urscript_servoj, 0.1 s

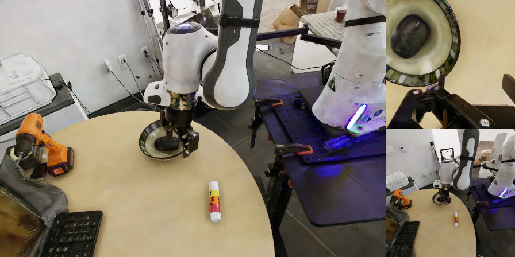R joints -4 25 6 -146 4 183 -39, 496 26 120, 22 4 -97, -57 82 -9, 79. Camera 427 458 616, 2 -71 -70, -99 9 -12
servoj([-0.0677, 0.4320, 0.1098, -2.5481, 0.0664, 3.1858, -0.6783])
rq_move(24)

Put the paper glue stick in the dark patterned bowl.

servoj([0.0767, 0.3697, 0.0956, -2.5875, -0.1009, 3.0478, -0.8235])
rq_move(53)
